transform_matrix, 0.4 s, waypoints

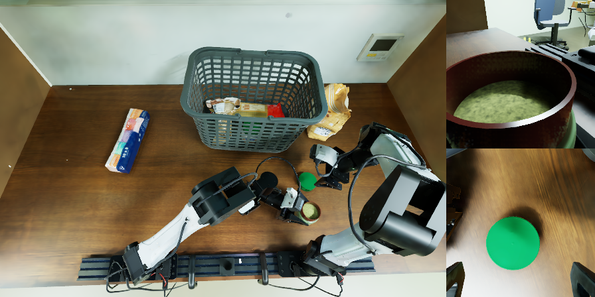R 272 -320 91, 12 39 -91, 95 -32 -2, 86. L 144 -274 34, -48 -87 -6, -88 48 2, 63. Camera -18 27 802, 48 -2 -88, -2 -100 2
right matrix: 0.300 0.947 0.116 0.272 0.861 -0.321 0.394 -0.320 0.410 -0.019 -0.912 0.091; gripper: 0.086
left matrix: -0.007 -0.876 -0.483 0.144 -0.061 0.482 -0.874 -0.274 0.998 0.023 -0.057 0.034; gripper: 0.063

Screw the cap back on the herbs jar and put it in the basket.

right matrix: 0.298 0.948 0.115 0.272 0.863 -0.319 0.393 -0.320 0.409 -0.018 -0.912 0.091
left matrix: -0.016 -0.876 -0.482 0.154 -0.051 0.482 -0.874 -0.257 0.999 0.011 -0.053 0.045; gripper: 0.045
